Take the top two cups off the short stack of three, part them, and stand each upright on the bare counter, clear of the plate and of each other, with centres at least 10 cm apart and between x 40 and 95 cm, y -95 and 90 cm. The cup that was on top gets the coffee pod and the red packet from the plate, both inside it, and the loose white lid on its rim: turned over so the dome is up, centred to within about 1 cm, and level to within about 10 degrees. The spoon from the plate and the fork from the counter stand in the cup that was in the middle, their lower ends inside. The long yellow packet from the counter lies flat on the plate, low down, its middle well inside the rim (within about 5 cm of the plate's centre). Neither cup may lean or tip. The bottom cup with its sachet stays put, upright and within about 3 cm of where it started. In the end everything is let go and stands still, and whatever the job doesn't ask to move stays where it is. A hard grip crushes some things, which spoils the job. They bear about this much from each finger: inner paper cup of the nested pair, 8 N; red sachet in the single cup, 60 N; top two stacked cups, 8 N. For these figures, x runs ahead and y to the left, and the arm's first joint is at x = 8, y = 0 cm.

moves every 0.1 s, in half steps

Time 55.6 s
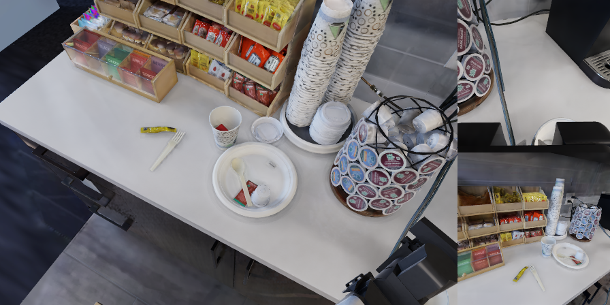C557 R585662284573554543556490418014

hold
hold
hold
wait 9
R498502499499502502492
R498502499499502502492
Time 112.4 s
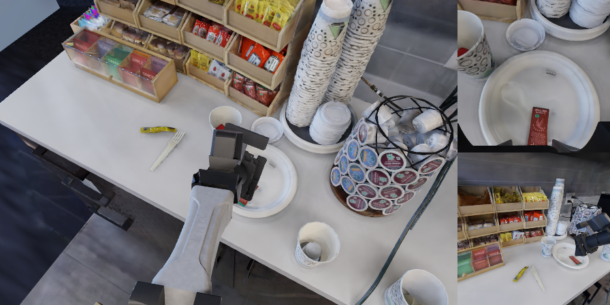C557 R503673337531575559589499455050

R515566496489510505500
R517566497491510503500
R516564494491508503500
R516560494491508503500
R516556494489506502500
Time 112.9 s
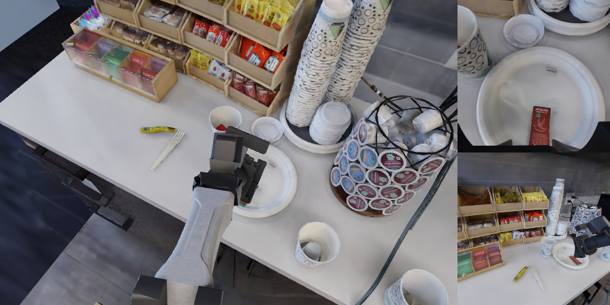C557 R503676338531575559588501453050

R518552495489506502500
R516550494490506501500
R516550494490504501500
R516550494490504501500
R514546490489504502500
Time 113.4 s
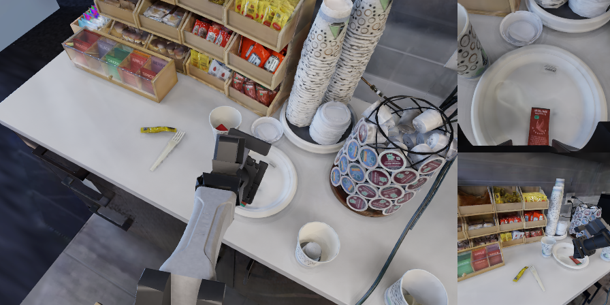C557 R504680338531576557588500452050

R508530491492504502500
R503510495
hold
R498496499
R498496499
R498496499
R498496499
R498496499
R498496499
R498496499
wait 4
R499496502
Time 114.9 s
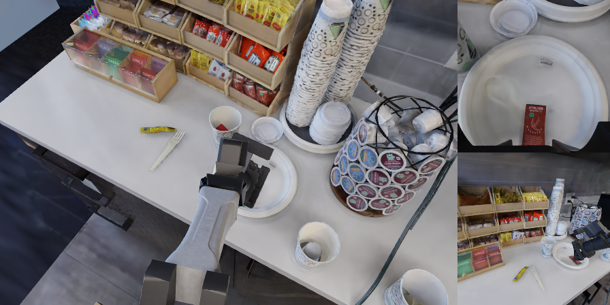C557 R505683337532578554587499450050

R499496502
R501496503
R501494503
R504504505501496498500
R509514508501494498500
R509514508501494498500
R509520508501494498500
R509528508501492498500
R509528508501492498500
R507534507500492500500
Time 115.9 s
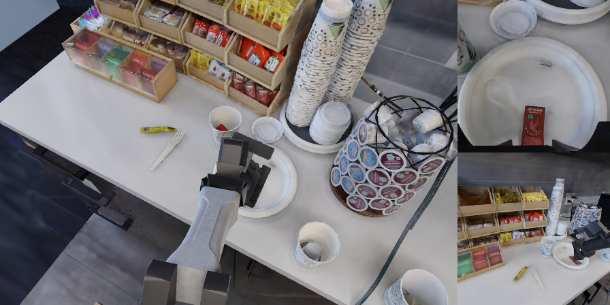C557 R506683337532577555587499451050

R505542503500494500500
R503544502499494502500
R502546501497494501500
R502544504499494502500
R502540504500494500500
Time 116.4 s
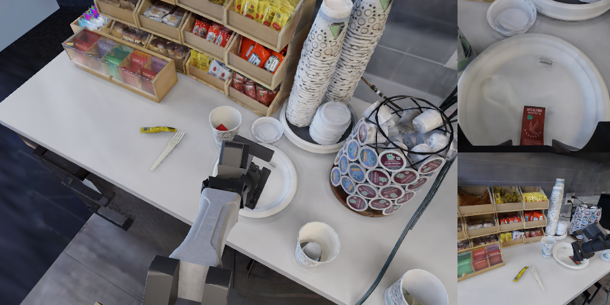C557 R506686337532577555587499451050

R503536502500494500500
R503530502500494500500
R502526504500494500500
R502526504500494500500
R503528502500494500500
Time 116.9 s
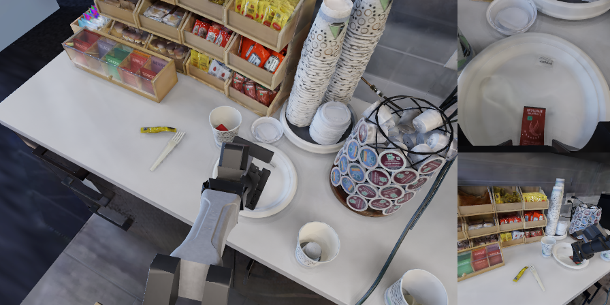C557 R506687337532577555587499451050

R502526501
R500518500
R498504503
R496502502
hold
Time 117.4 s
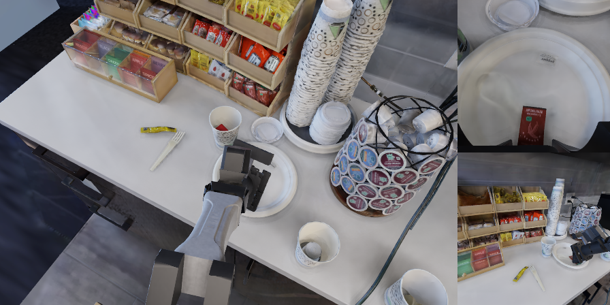C557 R507690337531577556588499453050

R498504499
R498506499
R498506499
R499506497
R498506496
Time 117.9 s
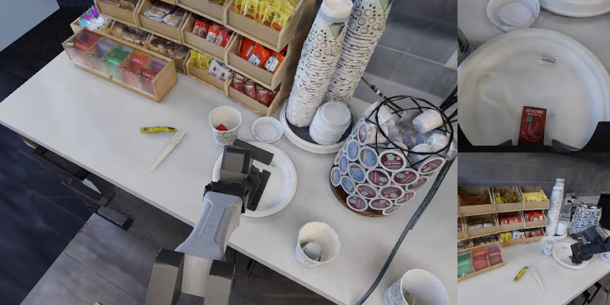C557 R507690338531576557588499453050

R498506496
R498506496
R498506496
R498506496
R498506496
R498506496
R498506496
R498506496
R498504496
R501504496
R499504497
R499504497
R499504497
R499502497497500501495
R501500496497500501495
R501500496497500501490
R499500494496500499490
R502500494496502499495
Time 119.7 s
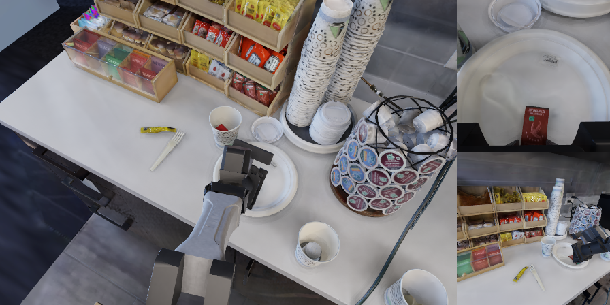C557 R506690338530576557588500453033

R500500493496502499490
R502500494496502499495
R500500493496502499490
R500502493494500501490
R500500493496500502495
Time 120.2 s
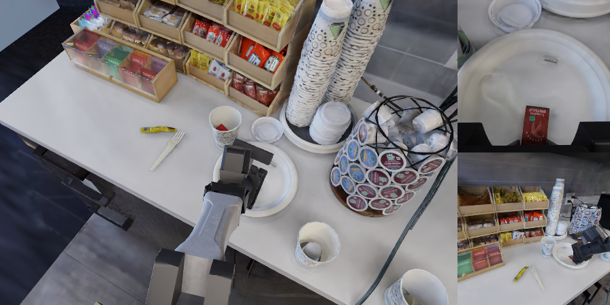C557 R506690338530576557588500453030

R502500494497500501490
R499500494497500501495
R499500494497500501495
R499502494497500501495
R501502496497500501505
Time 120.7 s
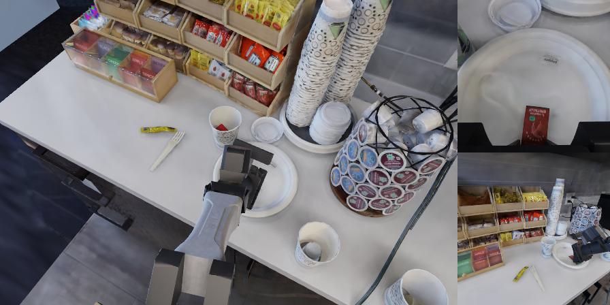C557 R506690338530577557588500453030

hold
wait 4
R502488501503500499500
R501476503506500499500
R501456506511500498500
R503436509514500497500
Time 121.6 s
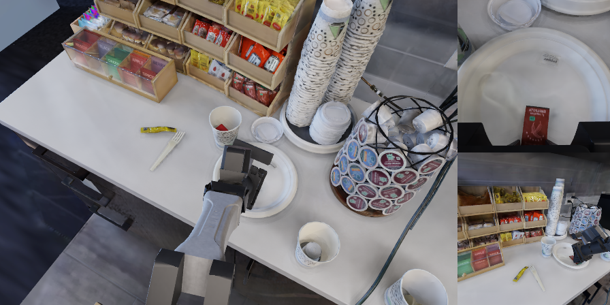C557 R506690337530577556588500453030

R509414501517502497500
R516392498518502498500
R532380485516506501500
R547374476513508502500
R550376483515508503500
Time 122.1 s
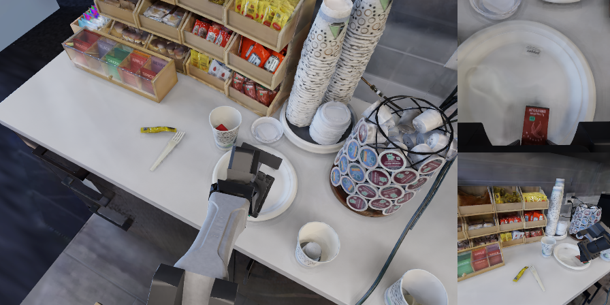C557 R510684328530583547586498449030

R550378483514506504500
R544382477511504505500
R543384471508502506500
R547382466507502504500
R548384465507502504500
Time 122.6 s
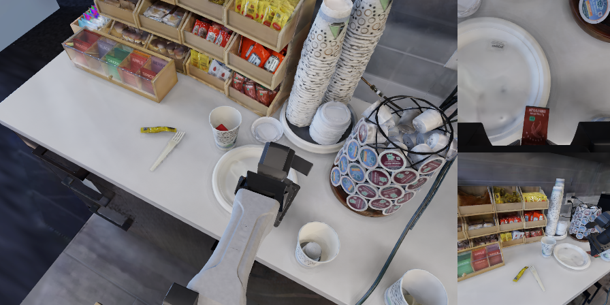C557 R520675318526590536582499443030

R544388467508502503500
R541394467509500501500
R541396465506500502500
R544394462506500502500
R544400470507500500500
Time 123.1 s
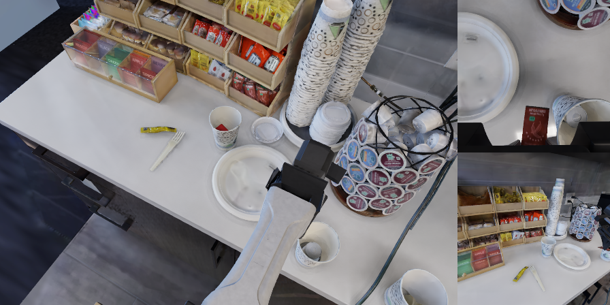C557 R528663306521594526579499438030

R544414467504500501500
R538432468502500501500
R535444473502500501500
R532456481502498501500
R527462492
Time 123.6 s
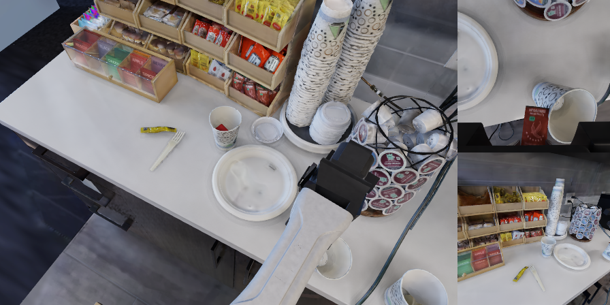C557 R534655296517597517576499435030

R526462501508496496500
R524464507511496495500
R528464512512498493500
R530466513513498492500
R530468513514498490500
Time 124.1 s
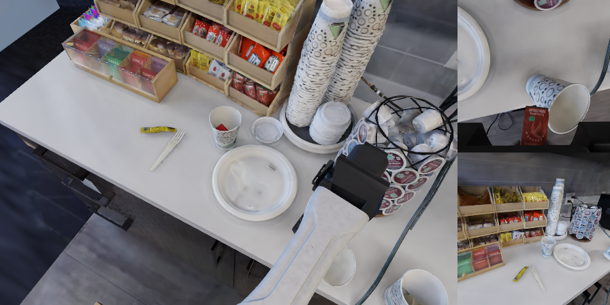C557 R535652292513598512576498435030

R529468514514498490500
R530468516514498490500
R530470523517498490500
R527474525518498488500
R523476527518496488500
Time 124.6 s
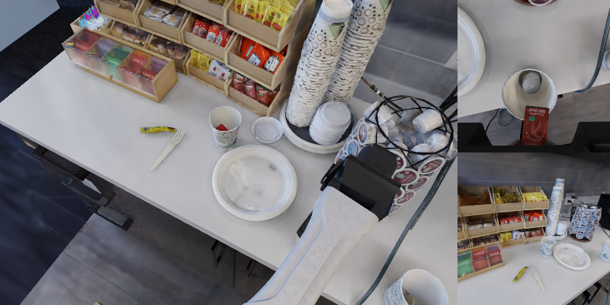C557 R536651290511599510575498434030

R523476530519496486500
R525476531521496487500
R525476534522496486500
R525478531519498486500
R524482528519498486500
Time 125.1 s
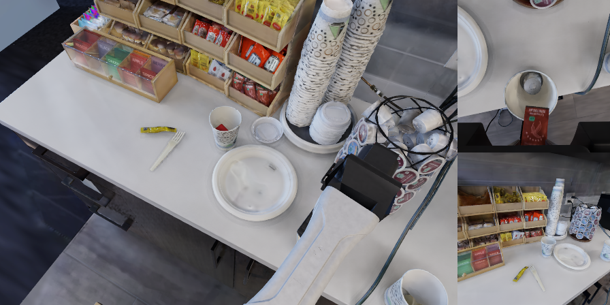C557 R537650291512599512576499435030

R522482524516500487500
R517486518512500489500
R509486511509500494500
R502488504505500496500
R498488499
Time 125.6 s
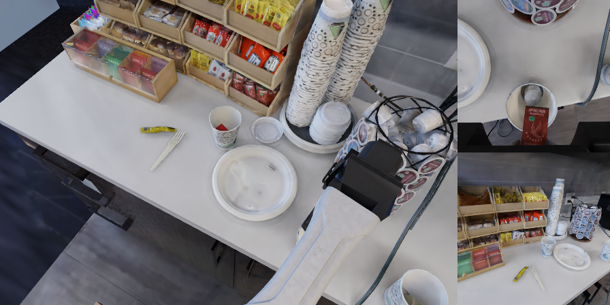C557 R539650294516597517576499435030

R498488496
R498492496
R498496496
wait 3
R497516501495500504500
R497530505493500507500
R496546509489500509500
R497564512485500512500
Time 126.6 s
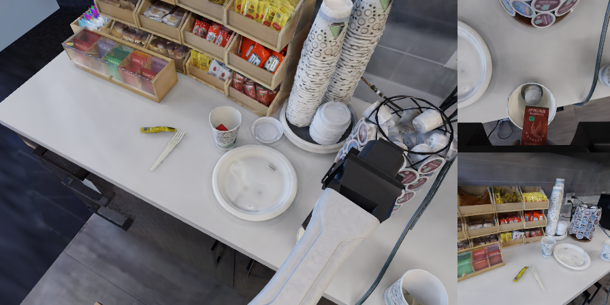C557 R539649294517597519576499435030

R496578517483500515500
R498590518479500517500
R497576515483500515500
R497566515486500510500
R497556515489500509500
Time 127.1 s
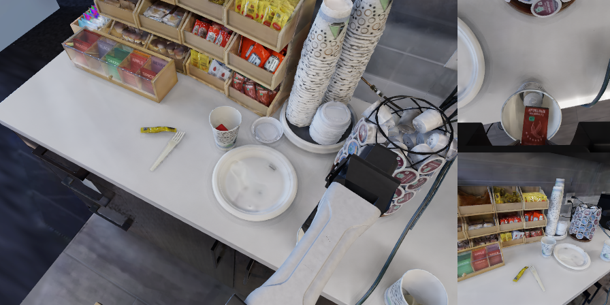C557 R540657295511599512576499435030

R496548514491500506500
R497556515490500508500
R499558516490500508500
R497562515490500508500
R497556515490500508500
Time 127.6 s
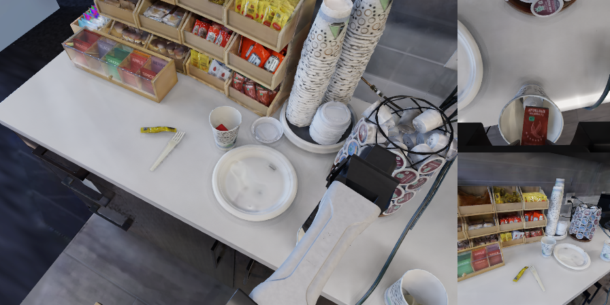C557 R541659296510599511576499435030

R496556514490500508500
R495558511490500508500
R497560512490500508500
R497560512490500508500
R493558510489500509500
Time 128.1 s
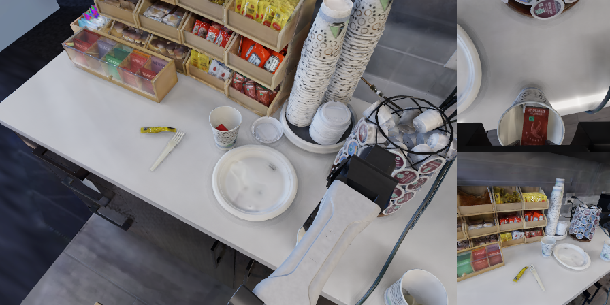C557 R542661297510599511576499435030

R493554507489500509500
R491550506490500508500
R491546506490500508500
R491544506490500508500
R491544506490500508500
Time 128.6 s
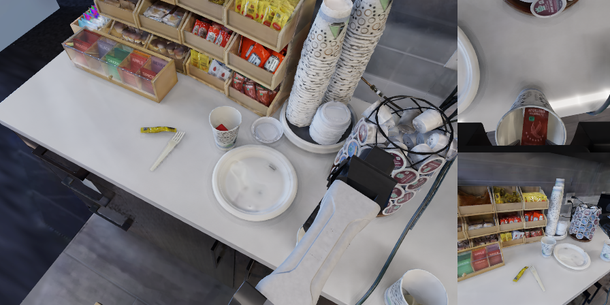C557 R542664297509599509576499435030

R491540506491500506500
R492526504495500504500
R493510503
R496502499
hold
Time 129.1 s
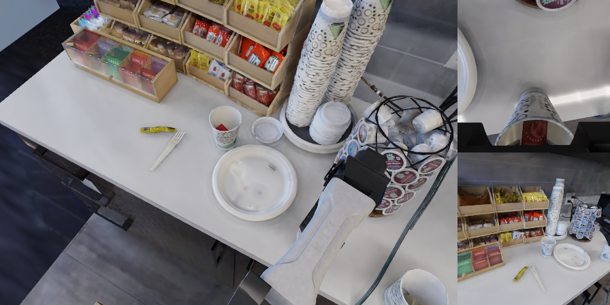C557 R541668298507600507577499436030

hold
hold
hold
hold
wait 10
R501498498500500500514
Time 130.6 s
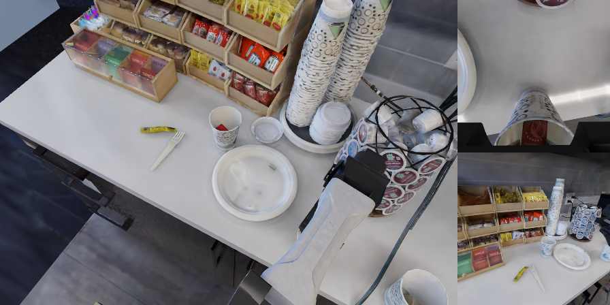C557 R541668298506600506576499435031

R501498498500500500509
R501498498500500500505
R501498498500500500495
hold
hold
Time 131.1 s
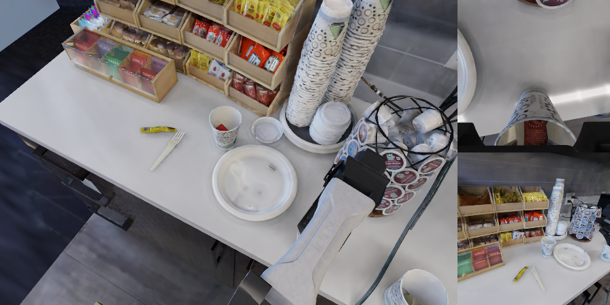C557 R541668298506600506576499435037

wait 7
R500484500
R500470500502500497500
R500452500506500494500
R500440500510500492500
R493422500515500488500
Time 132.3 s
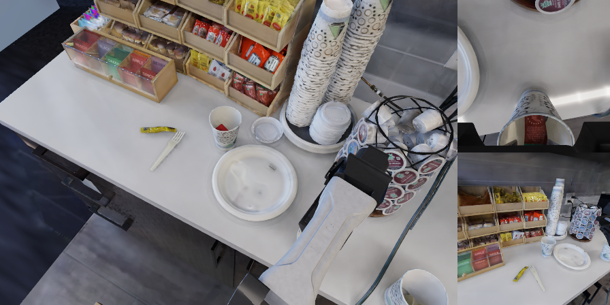C557 R541665299508599508576499435037

R487406501521500483500
R463408512526498479500
R438422521529496478500
R419446530529494478500
R419462542531494480500
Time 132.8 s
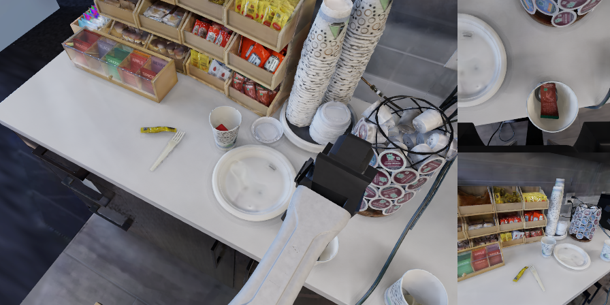C557 R530650299517596524579501439037

R439470544529498481500
R447470546531502480500
R448468549532504478500
R437468547533502476500
R456474540527502482500
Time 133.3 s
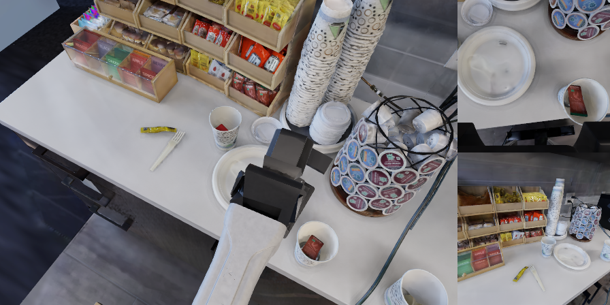C557 R515646305525589539582501443037

R457478543527504482500
R456484548527506482500
R441492549527506482500
R449490543523504487500
R454490546524504485500
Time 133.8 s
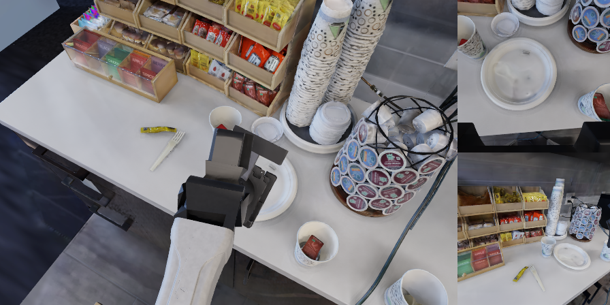C557 R502645311531581550584501446037

R457496550526506486500
R447504554526506483500
R453502545522504488500
R455500549524506490500
R457502553525508488500
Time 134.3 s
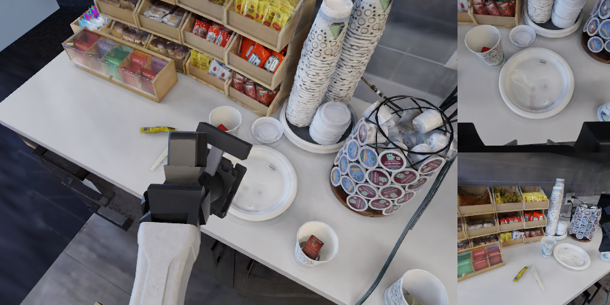C557 R491647318536573558585500447037

R447510558525508488500
R453510548519504489500
R454522551518504491500
R458534556517506490500
R447550561515506488500
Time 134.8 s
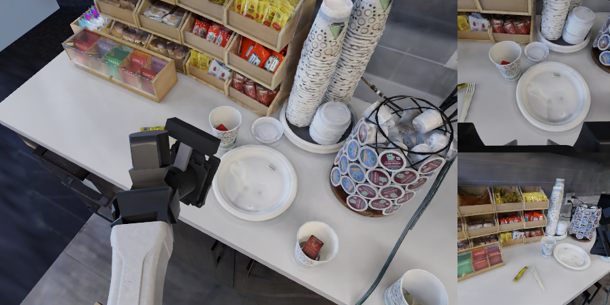C557 R481647326540562567586501448037

R452546550510504492500
R454548551510504492500
R459548554513506492500
R450554560516506491500
R454552546512504493500
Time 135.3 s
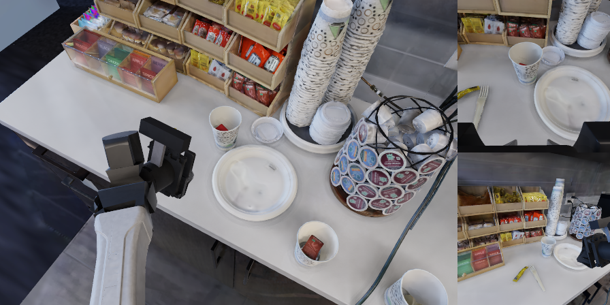C557 R470654335542556572586499450037

R456556545509504494500
R459558550512504493500
R453564560513504492500
R459554547511502495500
R456552548511502495500
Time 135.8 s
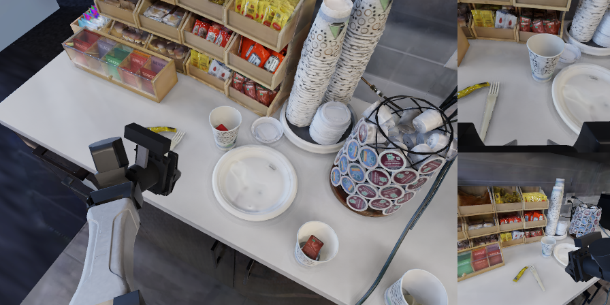C557 R462665342544552574587497451037

R454546554515504496500
R448552564518504495500
R453542553514502497500
R453538553514502497500
R457526553517502497500
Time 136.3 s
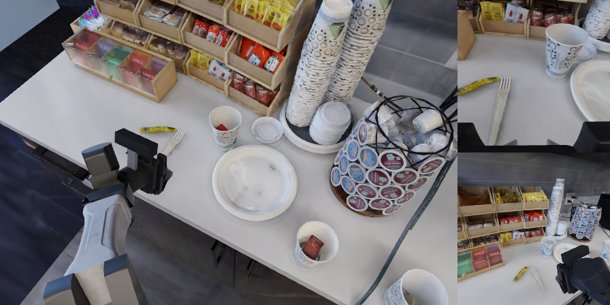C557 R455675348545547576587496451037

R457524558518502498500
R459532547514502497500
R466530537511502498500
R471524533509502497500
R476520529509502497500
